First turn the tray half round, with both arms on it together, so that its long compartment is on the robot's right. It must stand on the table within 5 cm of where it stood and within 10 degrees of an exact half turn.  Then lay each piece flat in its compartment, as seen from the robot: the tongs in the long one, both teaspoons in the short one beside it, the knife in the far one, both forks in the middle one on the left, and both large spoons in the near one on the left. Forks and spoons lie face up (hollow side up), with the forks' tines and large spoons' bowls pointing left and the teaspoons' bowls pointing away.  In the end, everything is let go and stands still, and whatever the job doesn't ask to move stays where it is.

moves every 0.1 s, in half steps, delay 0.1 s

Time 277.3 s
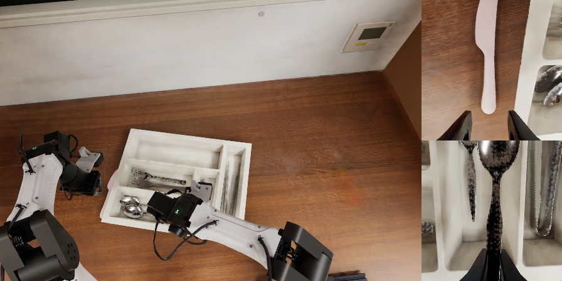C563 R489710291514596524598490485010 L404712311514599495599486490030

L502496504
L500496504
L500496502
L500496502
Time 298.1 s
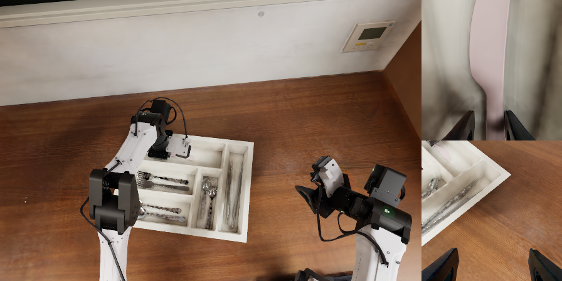C563 R556678308451565559578501563056 L452729351501600509486509401025

L496490502
L497472512
L497434510
L497398510
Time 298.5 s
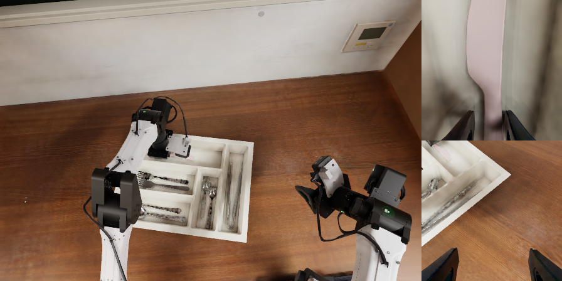C563 R556678308451565559578502563056 L452729351500600504486503401025

L501366514517486487500
L504346526530472478500
L496348502532460470500
L502354506534466472500
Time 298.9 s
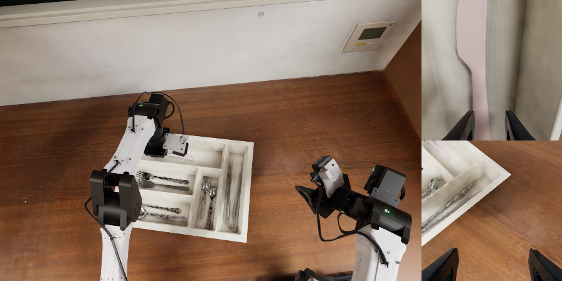C563 R556678308451565559578502563056 L450722348500600498491498400025

L499350488534464470500
L496376470532460466500
L488396445529456462500
L482402439529452460500
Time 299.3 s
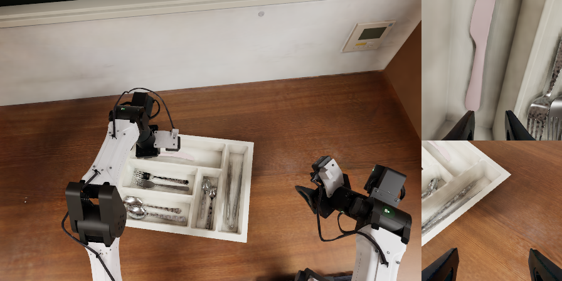C563 R556678308451565559578502563056 L447711344510599509509508401025

L484404441531452460500
L488408441531452460531
L490414439529454460531
L488418439529454460515
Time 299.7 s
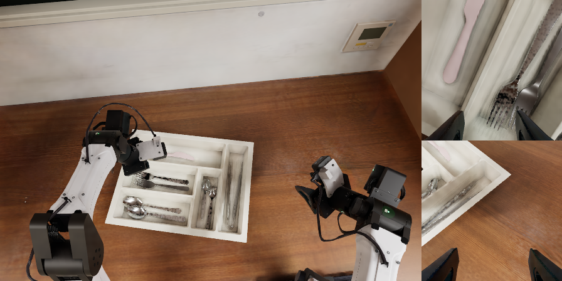C563 R556678308451565559578502563056 L441706332519596522534514407048

L488422441529454460500
L488424441529454460500
L488424443531454460500
L486424441531456460500
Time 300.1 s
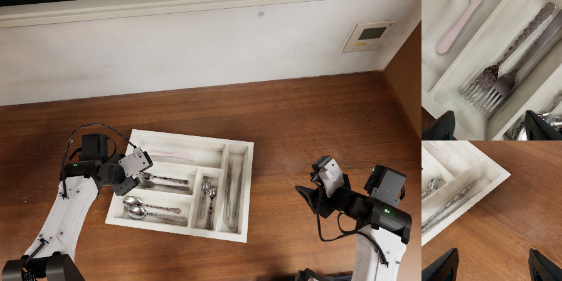C563 R556678308451565559578502563056 L435703321526590535557515420056

L486424439529456460500
L484424439531458460500
L484422439531458462500
L484420439531460464500
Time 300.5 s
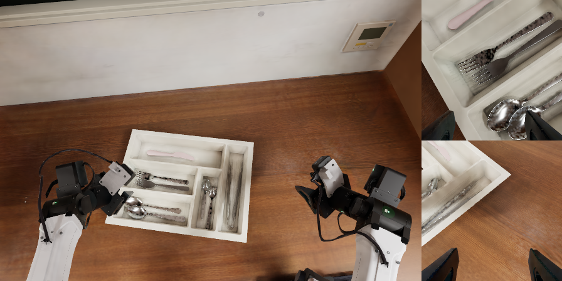C563 R556678308451565559578502563056 L429698309528582549578511438056

L490420445530466468500
L495428454526474472500
L497414452524478474500
L495394450524478476500
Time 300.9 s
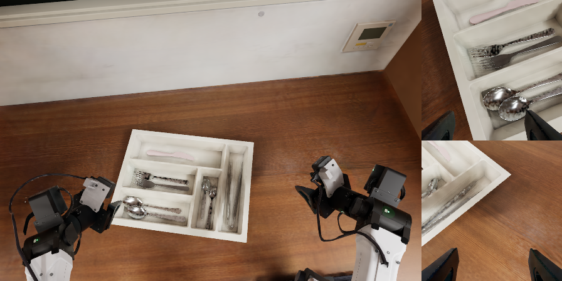C563 R556678308451565559578502563056 L424692300527575561590504456056

L502402468525486484500
L506412496528496494500
L511430509524502498500
L512440507520502499500
